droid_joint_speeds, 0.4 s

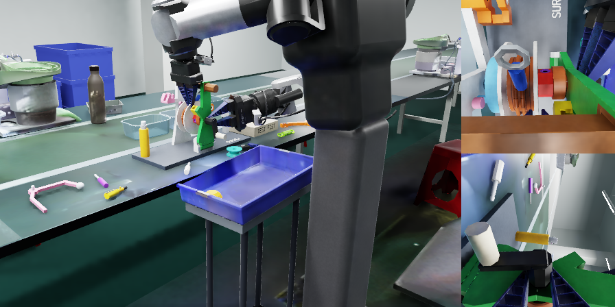R joints -27 -33 42 -83 52 -32 -104, 387 60 117, 25 95 -21, 0 22 98, 24. L joints -75 42 -52 -76 80 87 130, 451 90 165, 1 -22 -98, -100 -2 0, 12. Camera -569 1004 473, 64 -69 -33, -73 -68 1

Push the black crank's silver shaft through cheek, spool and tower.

[0.00, 0.00, 0.00, 0.00, 0.00, 0.00, 0.00, 1.00, -0.05, 0.06, 0.04, -0.04, 0.06, 0.08, -0.01, 0.89]
